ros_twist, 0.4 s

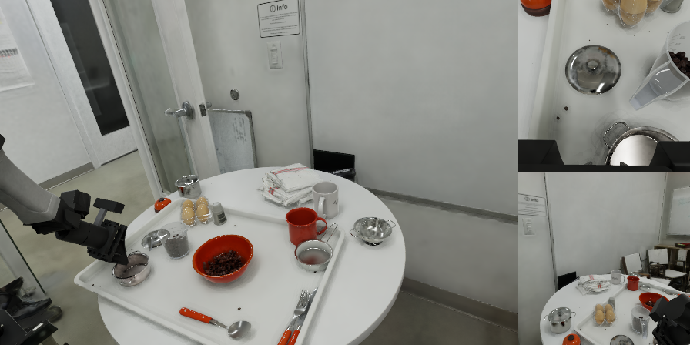R 364 234 43, 62 2 -78, 8 -100 3, 30. Camera 72 -517 592, 72 54 -44, 54 -83 -14

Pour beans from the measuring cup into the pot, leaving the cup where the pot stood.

twist: {linear: {x: -0.002, y: -0.017, z: 0.153}, angular: {x: -0.07, y: -0.01, z: -0.29}}
gripper: {position: 0.034}
